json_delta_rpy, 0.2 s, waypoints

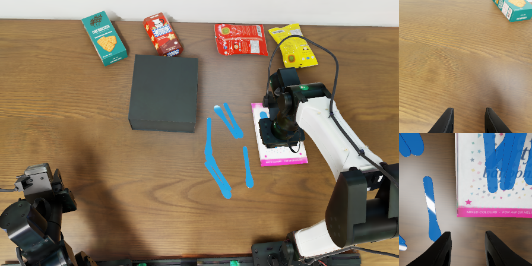R 281 -235 97, -4 0 -100, 1 -100 0, 28. L 234 310 141, 88 10 -46, 12 -99 1, 25. Camera 31 45 924, 33 -10 -94, -11 -99 7

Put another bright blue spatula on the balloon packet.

{"right": {"position": {"x": -17.2, "y": 36.4, "z": 2.4}, "rotation": {"roll": -0.1, "pitch": -1.0, "yaw": -1.4}}, "left": {"position": {"x": 0.0, "y": -0.1, "z": 0.0}}}
